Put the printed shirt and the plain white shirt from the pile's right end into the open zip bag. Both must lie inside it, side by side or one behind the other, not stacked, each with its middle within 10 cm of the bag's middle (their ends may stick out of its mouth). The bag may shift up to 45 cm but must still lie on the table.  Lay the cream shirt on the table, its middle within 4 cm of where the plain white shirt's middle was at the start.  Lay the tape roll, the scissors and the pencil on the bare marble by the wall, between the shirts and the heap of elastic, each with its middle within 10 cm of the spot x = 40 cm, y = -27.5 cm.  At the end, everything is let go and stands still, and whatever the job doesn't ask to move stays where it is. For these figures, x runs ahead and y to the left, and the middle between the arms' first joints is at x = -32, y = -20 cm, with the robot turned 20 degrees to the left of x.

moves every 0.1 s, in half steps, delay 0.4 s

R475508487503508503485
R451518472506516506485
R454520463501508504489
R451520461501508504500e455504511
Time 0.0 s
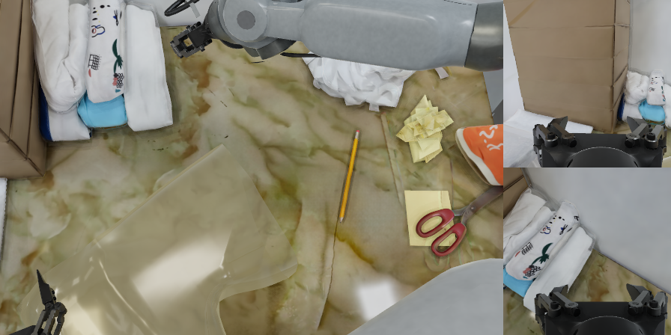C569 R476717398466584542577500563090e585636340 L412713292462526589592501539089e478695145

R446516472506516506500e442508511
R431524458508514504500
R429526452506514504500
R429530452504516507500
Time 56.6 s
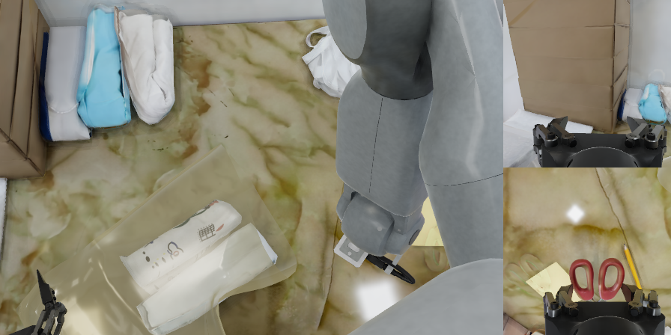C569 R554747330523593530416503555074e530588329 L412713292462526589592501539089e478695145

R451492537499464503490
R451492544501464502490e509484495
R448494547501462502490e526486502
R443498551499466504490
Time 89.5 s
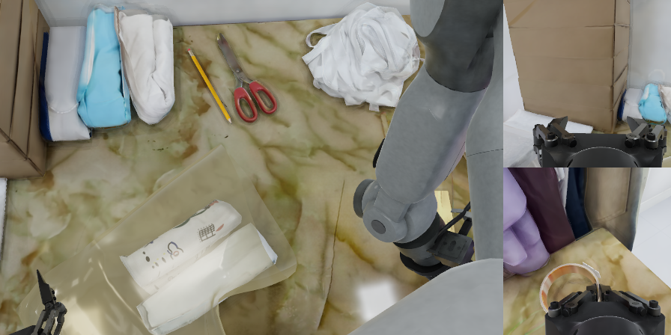C569 R589752288554578468450500414007e553606341 L412713292462526589592501539089e478695145

R457492554501474510494e442466479
R465492554503476508494
R463494553503476509494
R456492559501472510494e470470480
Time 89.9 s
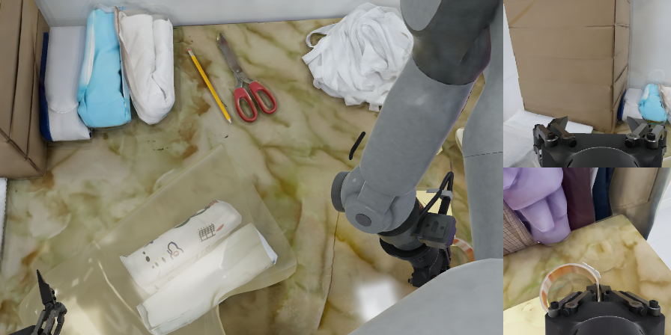C569 R581751297553581477465496406007e550601339 L412713292462526589592501539089e478695145

R460492549501478510494e468474481
R459494554503478509494
R458492558501474510494
R462494551501478508494
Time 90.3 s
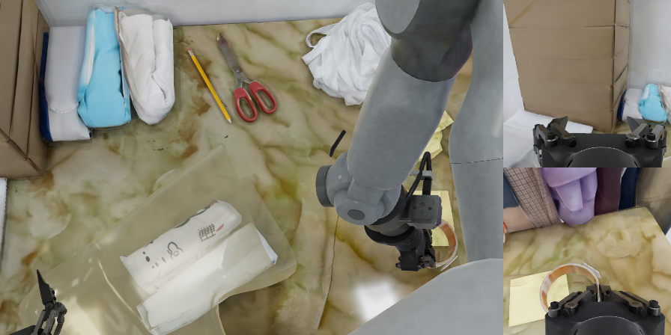C569 R574749307551585486483495402007e543595336 L412713292462526589592501539089e478695145

R462492551503478509494
R456492557501474510494
R460492549501478508494
R459494554503478508494
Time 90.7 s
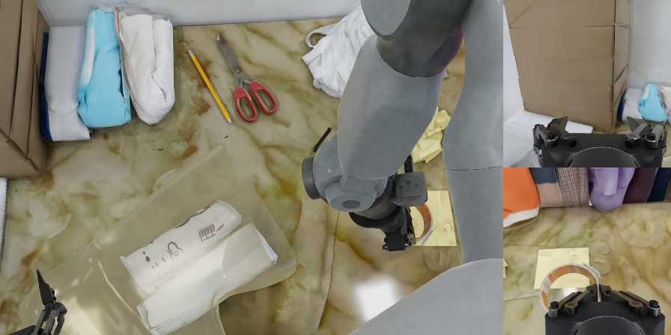C569 R567748316547588495500494400007e539590333 L412713292462526589592501539089e478695145

R456494557503474509494
R456494557503478508494
R458494558502478506494
R455496566504476505494e506496500
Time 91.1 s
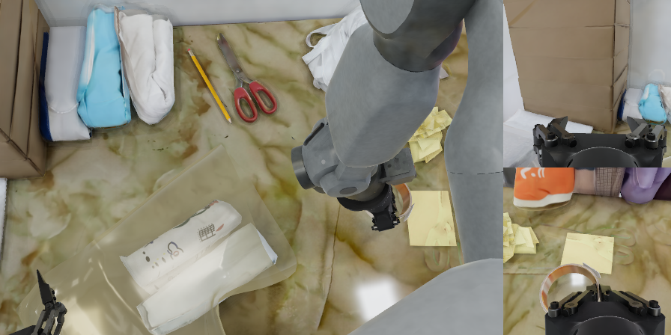C569 R560746326542591502517495402007e538587331 L412713292462526589592501539089e478695145

R456496563504476505494e513498502
R455500559502478506494
R456500563504478505494
R456500570505476503494
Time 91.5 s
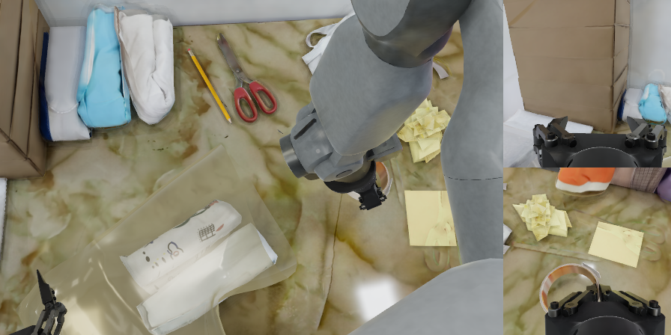C569 R552745337537592510534497406007e536585329 L412713292462526589592501539089e478695145

R474500542503484501494e511508507
R475502544502486499494e515512512
R467506551502484499494
R455504568504480501494
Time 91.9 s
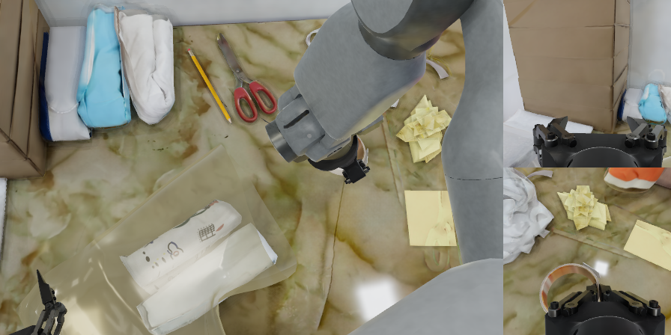C569 R544745349532593517549500413007e537585329 L412713292462526589592501539089e478695145

R472502541503486501494
R475504544504486499494e503516509
R470506556505482496494e500524513
R459508566505482496494
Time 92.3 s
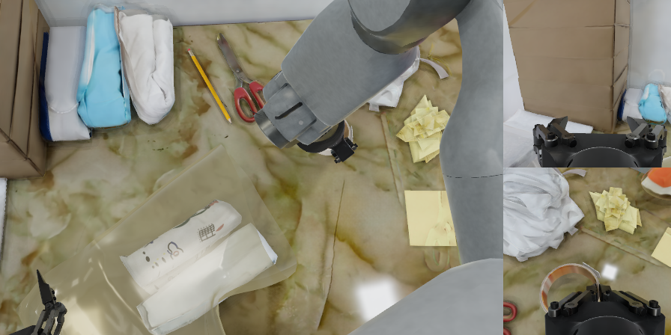C569 R538745359530593523559501419007e536587330 L412713292462526589592501539089e478695145

R473506540503490497494
R475506544505488496494e492522509
R470510554506484494494e493530511
R463512567507484496494
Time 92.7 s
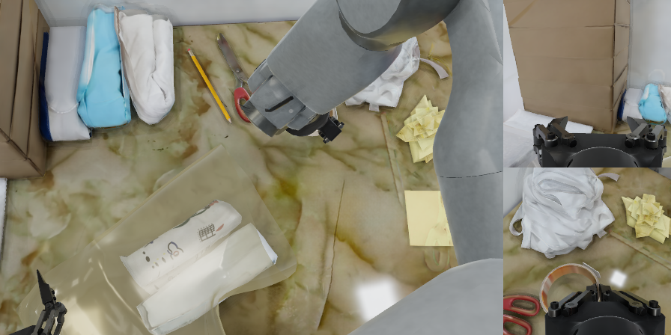C569 R532745369528592529568502427007e535590331 L412713292462526589592501539089e478695145

R476508542503490497494
R476506542505488496494
R470508556506484494494e491532509
R463510567506482494494e491540511
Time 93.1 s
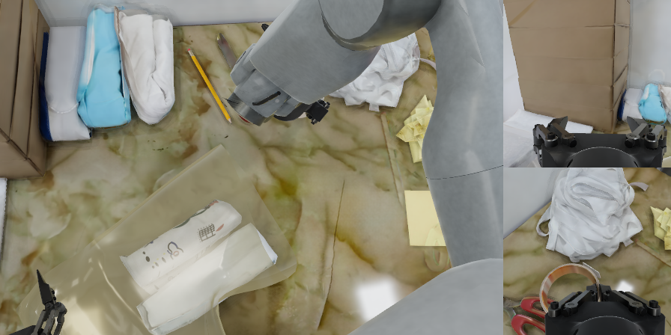C569 R527747380528589535575502434007e532594332 L412713292462526589592501539089e478695145

R473510540504490499494
R478512541505490496494
R472516556504486494494
R471518565506484494494e496548512
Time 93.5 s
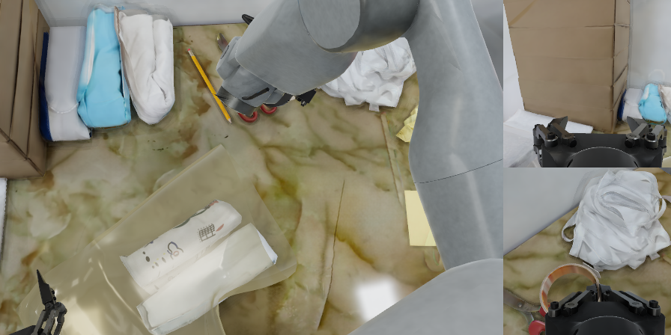C569 R522748390527587541582502442007e529599333 L412713292462526589592501539089e478695145

R483512544505490496494e511536515
R496524525
R504530524
R506530523499498498494
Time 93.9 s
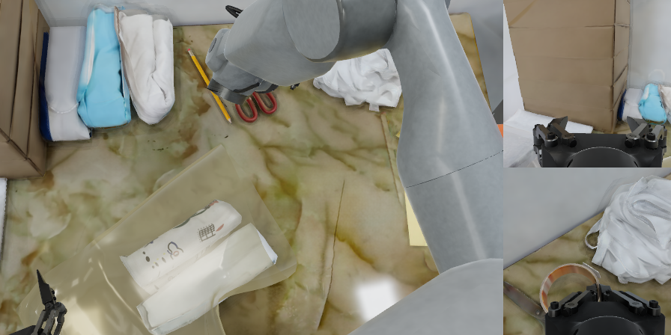C569 R517750401526584547587501450006e526605334 L412713292462526589592501539089e478695145

R506524519
R505518515e509526509
R503516514e511522509
R503516509
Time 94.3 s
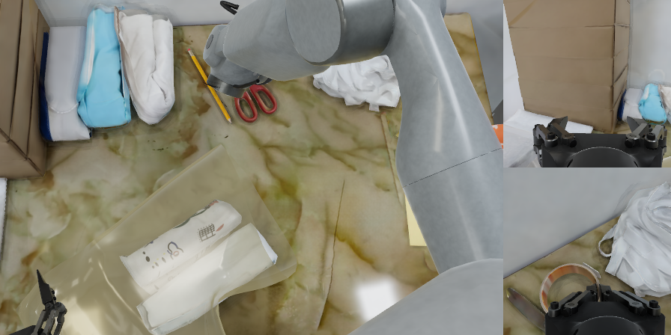C569 R516754407525584549588501452006e527612336 L412713292462526589592501539089e478695145

R503514509
R501514510500498500494
R501514510
R502510506
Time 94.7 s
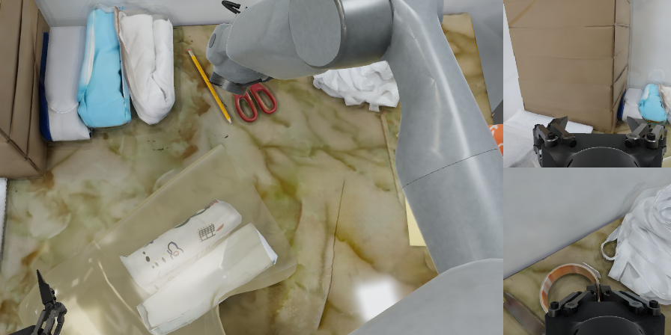C569 R517757410526583549588500453006e528616338 L412713292462526589592501539089e478695145

R501504502500500500524
R500502500500500500524
R500502500500500500520
R500502500500500500506
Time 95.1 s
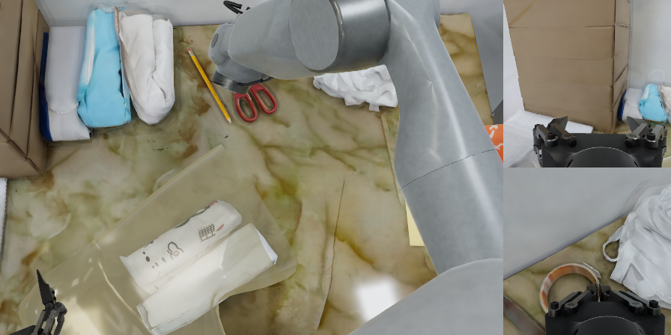C569 R517759412525583549589500454006e528619338 L412713292462526589592501539089e478695145

hold
hold
hold
hold
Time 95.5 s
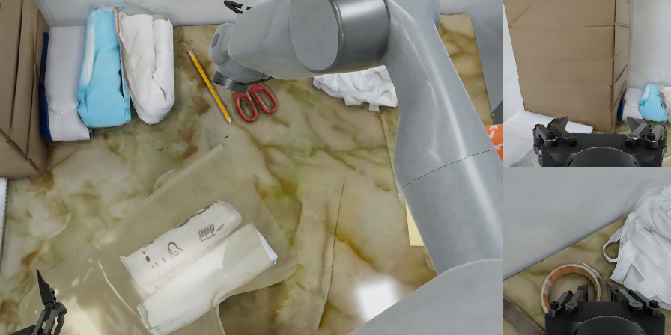C569 R517759412525583549589500454029e529618338 L412713292462526589592501539089e478695145

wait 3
R499470498
R501438496
R504406480
R510394461
R513394443
R513396439
R508436461
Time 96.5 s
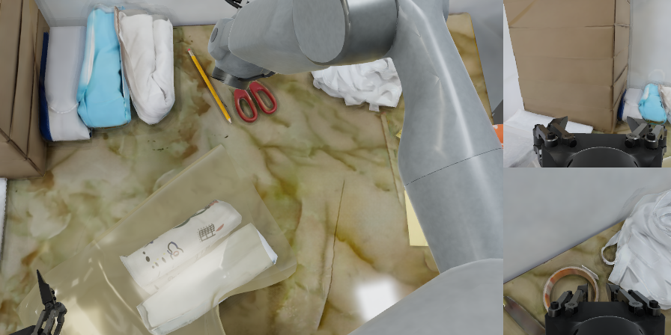C569 R517752410525583549589500454029e530612337 L412713292462526589592501539089e478695145

R504476486
R505498496
R503500497
hold
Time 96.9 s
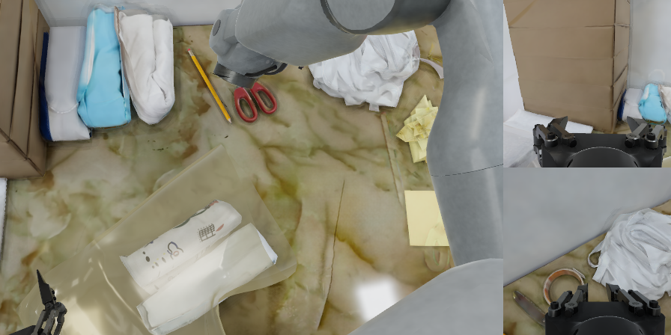C569 R519734401525583549589501454029e534594333 L412713292462526589592501539089e478695145

hold
hold
hold
hold
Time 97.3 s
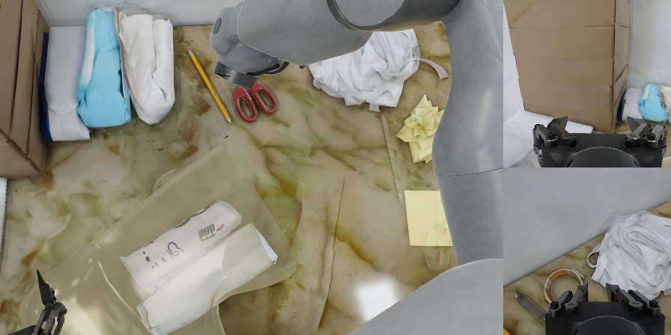C569 R520732400525583549589501454029e535591332 L412713292462526589592501539089e478695145

hold
hold
hold
hold
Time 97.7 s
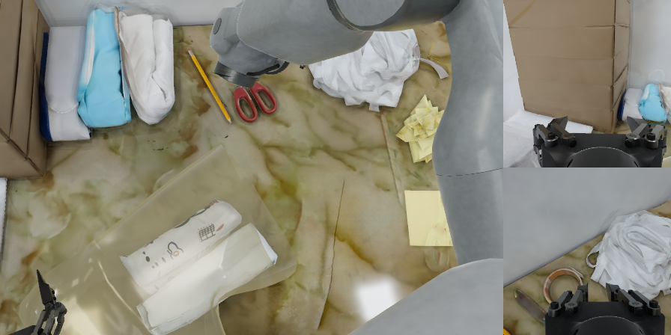C569 R520732400525583549589501454029e535591332 L412713292462526589592501539089e478695145

hold
hold
hold
hold
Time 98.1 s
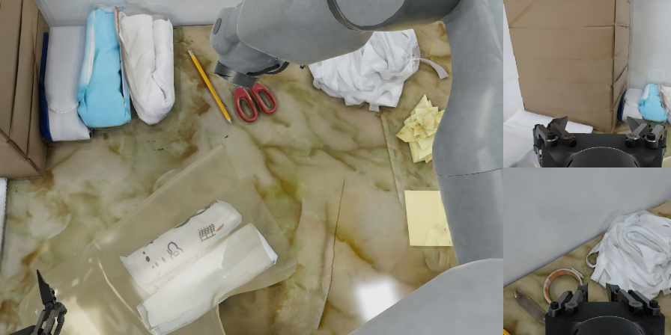C569 R520732400525583549589501454029e535591332 L412713292462526589592501539089e478695145

done
